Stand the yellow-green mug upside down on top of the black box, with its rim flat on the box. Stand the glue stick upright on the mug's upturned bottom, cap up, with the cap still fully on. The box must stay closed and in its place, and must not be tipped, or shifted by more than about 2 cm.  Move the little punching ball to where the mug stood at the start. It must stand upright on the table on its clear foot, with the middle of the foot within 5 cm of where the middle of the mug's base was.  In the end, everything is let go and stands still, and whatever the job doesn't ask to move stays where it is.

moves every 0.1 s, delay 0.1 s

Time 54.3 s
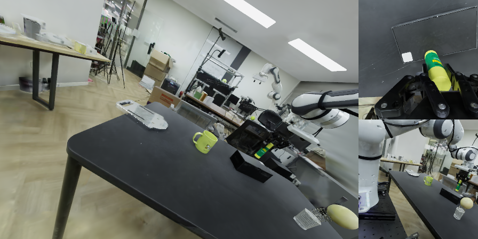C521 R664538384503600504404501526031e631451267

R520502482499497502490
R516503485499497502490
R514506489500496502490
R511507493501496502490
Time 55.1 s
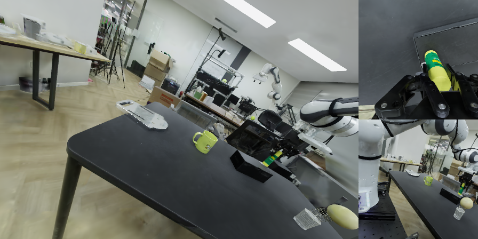C521 R674541377502600502404502527031e635447264

R500506502502497502490
R500507502502497502490
R500507503502497502490
R500506503502497502490
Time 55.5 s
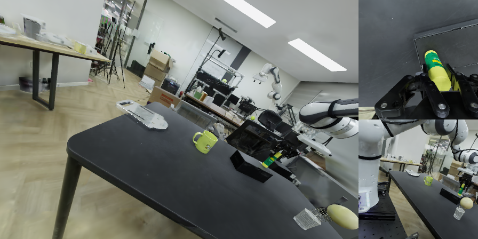C521 R674543376502600502404502526031e635447264

R500504504502497502490
R501503504502497501490
R501502505502497501490
R501501504502497501490
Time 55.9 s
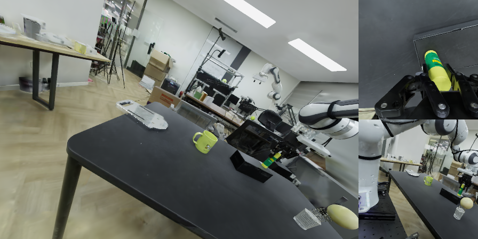C521 R673543376502600502404502526031e635447264

R501501504502497501490
R501501504502498502490
R500502503
R499502502
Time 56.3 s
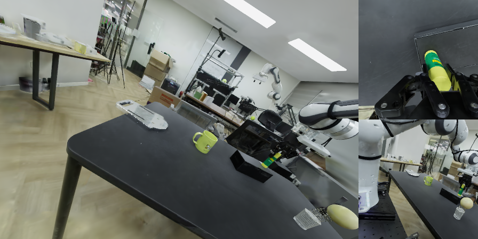C521 R674543376502600503403501524031e635447264

R498502502
R497502502
R497501502
R498501502
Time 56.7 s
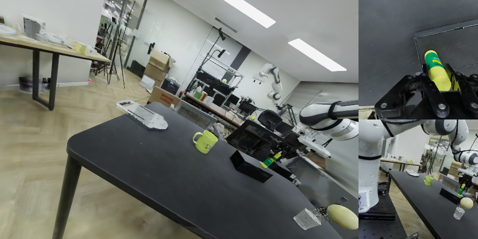C521 R674544377501600503403500524031e635447264

hold
hold
hold
hold
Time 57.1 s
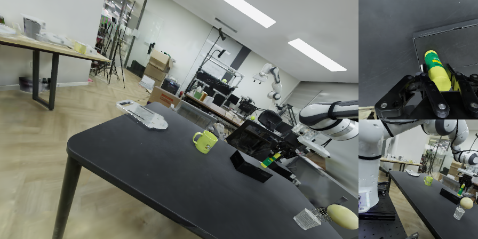C521 R674544377500600503403499524031e636447264

R500499501500500499540
R500499501500500499540
R500498501500500499540
R500498500499500499540
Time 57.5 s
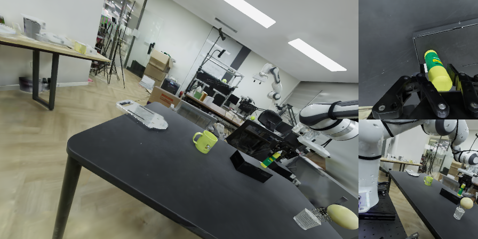C521 R674544377500600504403499524044e636447264

R500485500499500499536
R500472500499500500527
R498453494499500500518
R496438486498500500509
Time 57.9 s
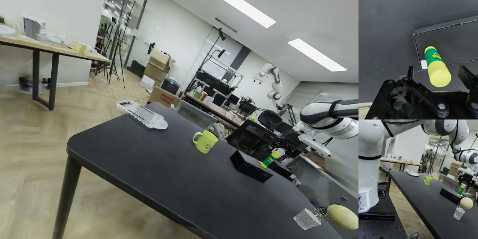C521 R674541379501600505403499524080e635446263

R490437470
R485442456496500501500
R480457444496500501500
R478469436495500501500
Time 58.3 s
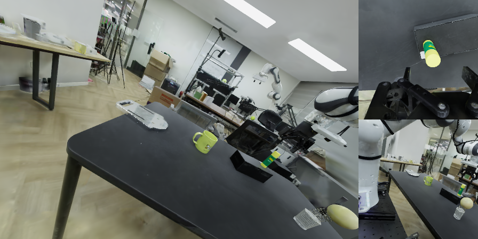C521 R673524376502600507403500524085e634437259

R482482446496500501500
R482486446
R482488446
R486491455
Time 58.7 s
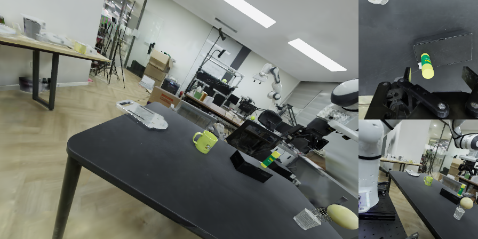C521 R669517365501600504403500524085e631425251

R486489455
R487488457
R487489459
R489491466
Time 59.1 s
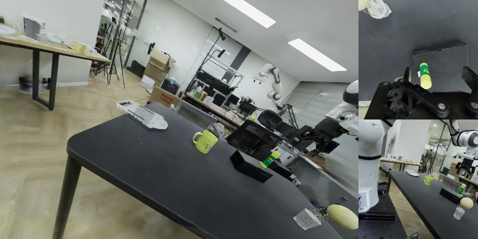C521 R666515356501600503403500524085e628417244

R490491469
R492492472
R493493474
R494493477
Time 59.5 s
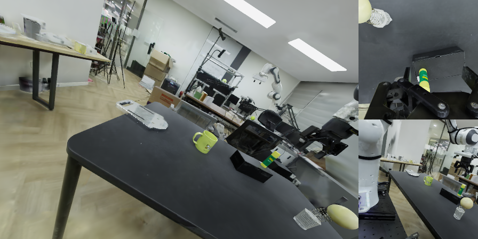C521 R664513350501600503403500524085e626413238

R494494478
R494494480
R494494480
R495493481
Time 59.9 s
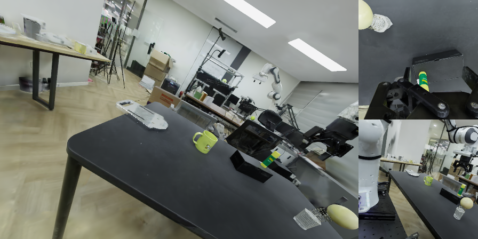C521 R662513346501600503403500524085e625410236

R496494484
R497495486
R498496489
R498497490
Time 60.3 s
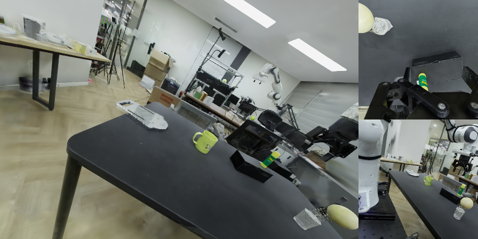C521 R662512344501600503403500524085e624409234

R499497491
R499497491
R499496492
R499497494
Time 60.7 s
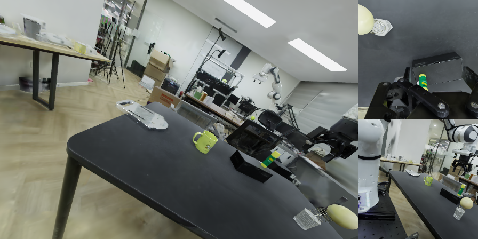C521 R662512343501600503403500524085e624409233

R499498497
hold
hold
hold
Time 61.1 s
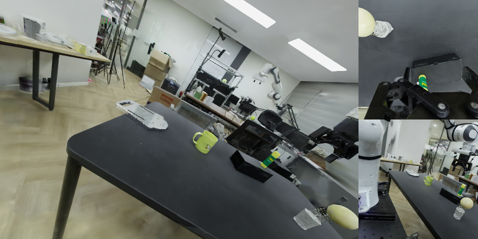C521 R661511341501600503403500524085e623407231

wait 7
R499502502e501501502
R495505501499502503500e501502503
R489510501499504505500e501503505
R481516500498506509500e502504507
R473522499497508512500e502506510
